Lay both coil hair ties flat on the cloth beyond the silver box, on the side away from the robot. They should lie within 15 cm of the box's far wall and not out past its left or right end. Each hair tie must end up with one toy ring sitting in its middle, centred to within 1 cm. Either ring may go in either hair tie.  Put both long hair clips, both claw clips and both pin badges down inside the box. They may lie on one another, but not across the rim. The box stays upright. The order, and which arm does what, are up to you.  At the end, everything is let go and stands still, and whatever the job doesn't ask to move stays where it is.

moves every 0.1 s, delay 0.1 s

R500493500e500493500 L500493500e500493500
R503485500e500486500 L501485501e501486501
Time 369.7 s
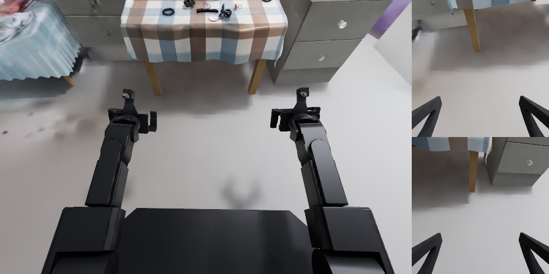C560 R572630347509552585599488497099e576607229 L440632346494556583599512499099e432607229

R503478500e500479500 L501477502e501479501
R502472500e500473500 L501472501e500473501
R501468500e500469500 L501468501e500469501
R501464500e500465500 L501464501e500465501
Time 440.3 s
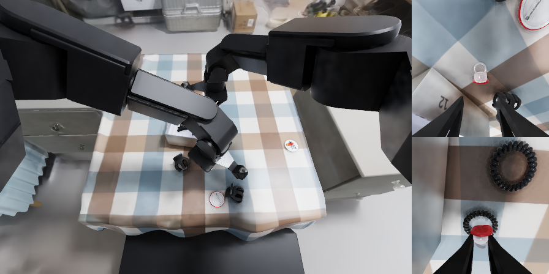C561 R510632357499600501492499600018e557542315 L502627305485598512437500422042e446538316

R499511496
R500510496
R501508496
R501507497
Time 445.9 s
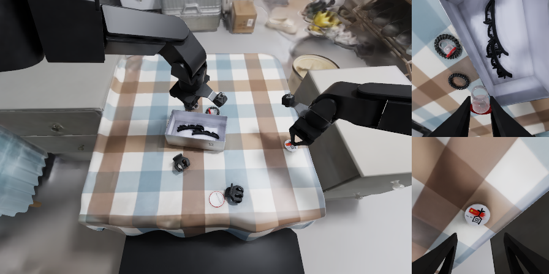C561 R575626321499600499576501565059e629538281 L491614346497599512448508415024e436525316

R500504501 L494499526501496499490
L500504523501497498490
L504509521500500497490
L501511525500498498490
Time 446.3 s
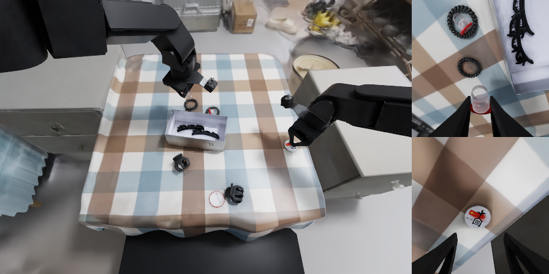C561 R575628321499600499576501564059e628538281 L486615358500599512452511413024e437525316

L502505516
L504508508
L507512503500500499490
L508515501
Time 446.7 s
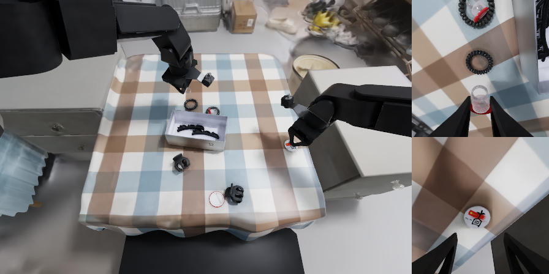C561 R575628321499600499576501564059e628538281 L485619364501599513455512411024e440527317

L507511501500500499490
L507507501
L507506500
L507508498
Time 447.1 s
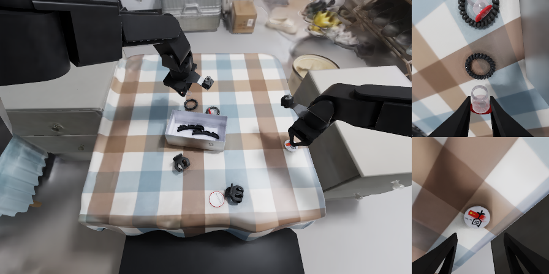C561 R575628321500600499576501564059e628539281 L485623365503599512457512411024e442530317

L508507498
L508507498
L508506499
L508504498
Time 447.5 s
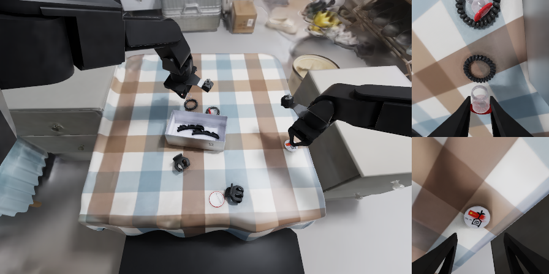C561 R575628321500600499576501564059e628539281 L485625365503599512457512411024e443532317

L508503498
L508501498
L508500498
L508500498
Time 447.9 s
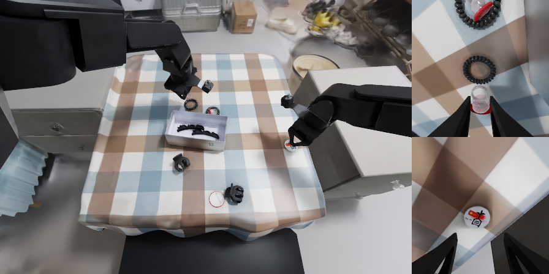C561 R575628321500600499576501564059e628539281 L485626365503599512457512411024e443532317

L508500498
L507500498
L503499499
hold
hold
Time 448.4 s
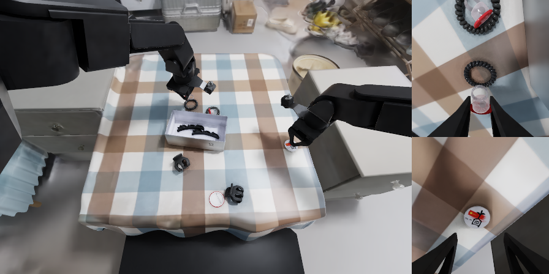C561 R575628321500600499576501564059e628539281 L486626364503599512456512411024e445533317

R498504499 L502503503
R495509498 L504506506
R496514498 L504511506
R498516498 L503513503499500500490
R502515499 L499513501
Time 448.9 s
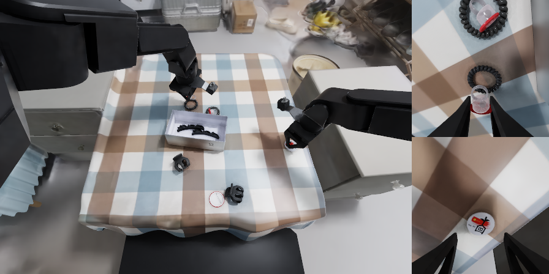C561 R574632321499600500576501565059e627541282 L489629365504599512455512412024e448534317

R502513499 L496511502
R502510499 L497509502
R501508499 L499508501
R501507499 L500506501
